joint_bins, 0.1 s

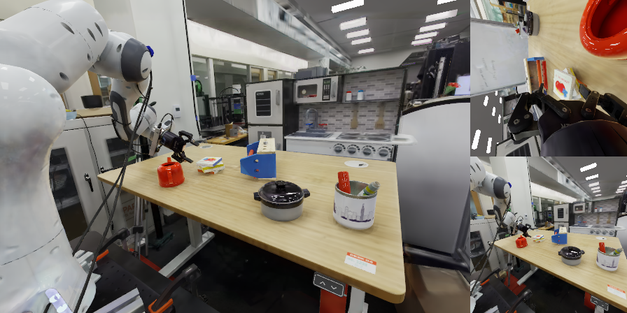R joints 22 54 26 -80 -72 83 51, 606 229 92, 25 -84 -48, -12 47 -88, 89. Camera -24 -431 331, 79 55 -28, 55 -83 -8

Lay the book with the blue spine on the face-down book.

125 123 132 126 131 128 126 254
